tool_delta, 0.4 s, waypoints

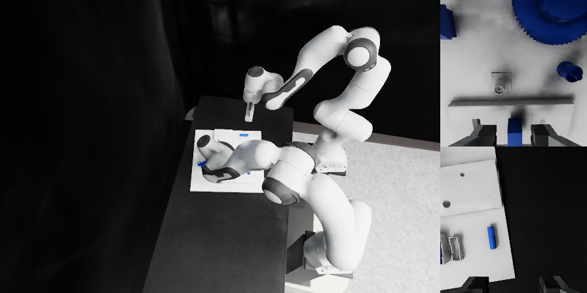R 159 1125 915, 0 100 1, 18 -1 98, 40. L 21 1257 637, 34 94 -1, 4 0 100, 27. Camera 1298, 0 85 53, 100 0 0

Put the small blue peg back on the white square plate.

R500495501500500499486 L469468433500504502499
